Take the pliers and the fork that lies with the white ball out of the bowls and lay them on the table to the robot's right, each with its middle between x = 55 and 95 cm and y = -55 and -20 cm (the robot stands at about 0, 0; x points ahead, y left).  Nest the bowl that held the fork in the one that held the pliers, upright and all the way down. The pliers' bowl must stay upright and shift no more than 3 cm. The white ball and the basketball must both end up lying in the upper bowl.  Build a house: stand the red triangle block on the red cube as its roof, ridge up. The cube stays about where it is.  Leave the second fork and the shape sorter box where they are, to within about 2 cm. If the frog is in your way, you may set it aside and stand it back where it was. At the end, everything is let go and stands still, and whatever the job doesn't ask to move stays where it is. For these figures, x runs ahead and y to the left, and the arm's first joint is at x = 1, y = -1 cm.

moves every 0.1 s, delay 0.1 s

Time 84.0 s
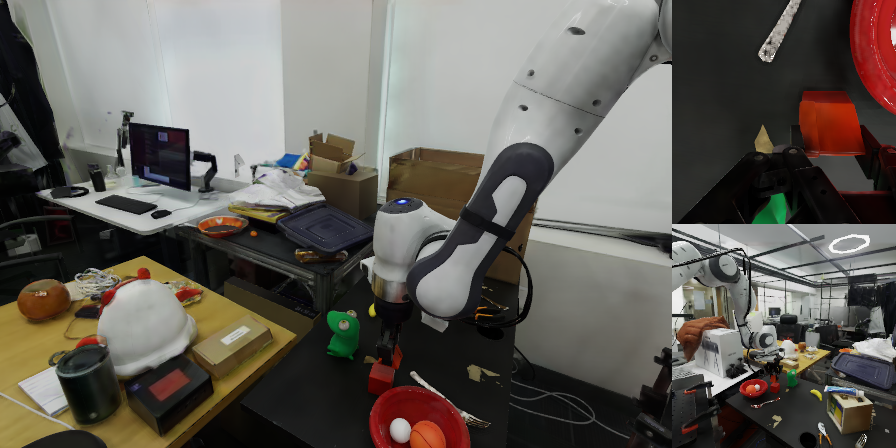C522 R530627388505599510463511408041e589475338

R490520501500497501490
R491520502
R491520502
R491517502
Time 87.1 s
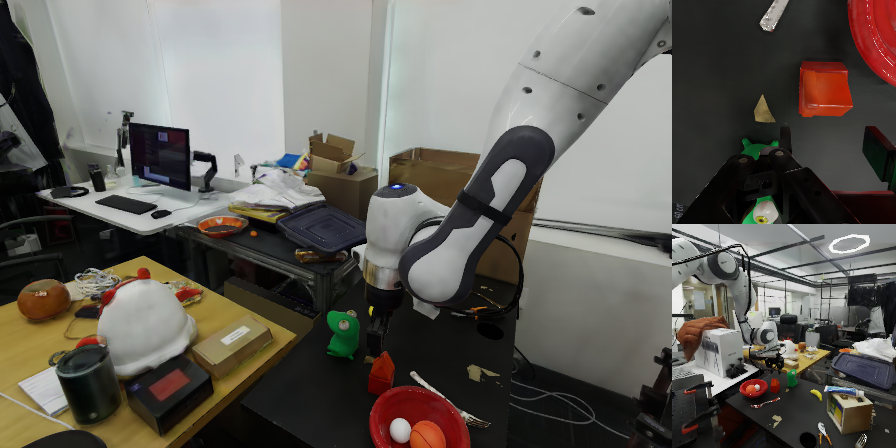C522 R524618389502599511465511407056e591471337

R511457490
R510466491
R509472492
R508483493
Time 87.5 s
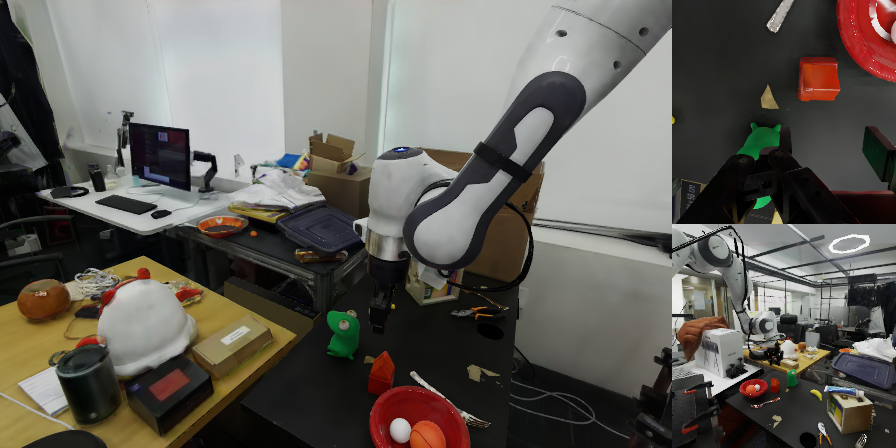C522 R525605388502599511465511407056e596462334

R507491494
R507497494
R506500495
R505500496
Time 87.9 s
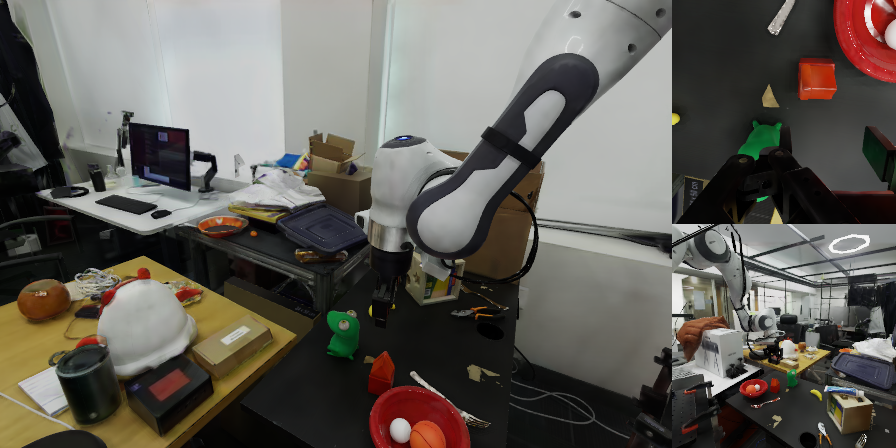C522 R526602387503599511465511407056e598459333

R503499497
R501498498
R500498498
hold
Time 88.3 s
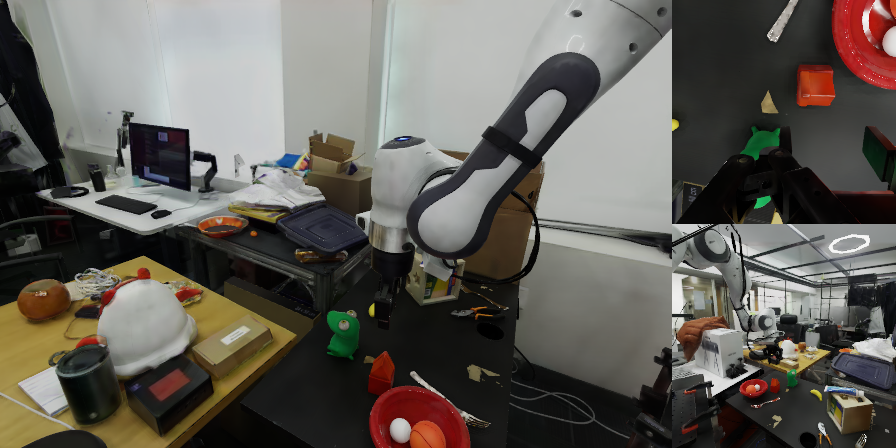C522 R527602387504599510465511407056e598459333

hold
hold
hold
hold
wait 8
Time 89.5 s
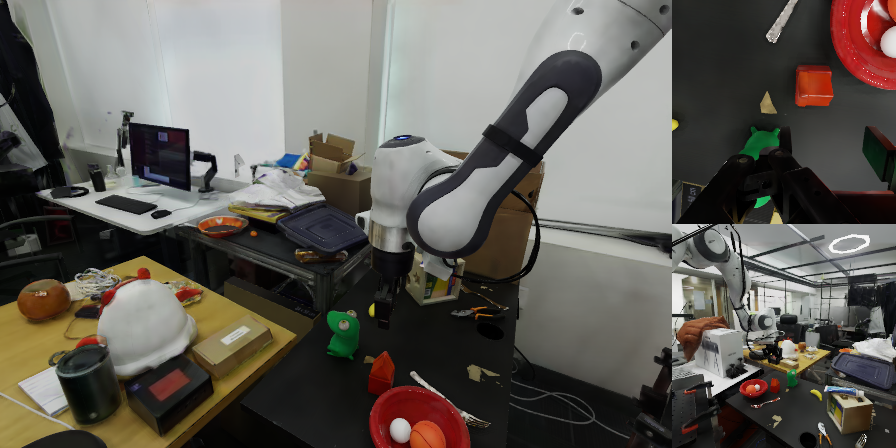C522 R527601386504599510465511407056e598459333

hold
hold
hold
hold
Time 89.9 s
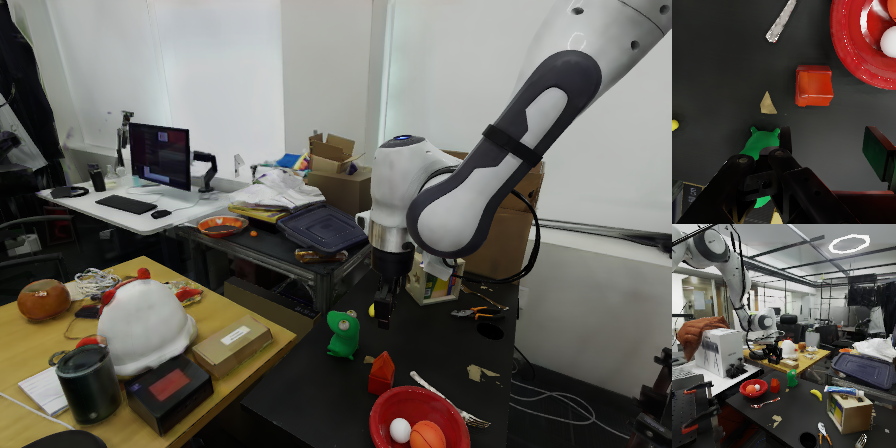C522 R527601386504599510465511407056e598459333

done
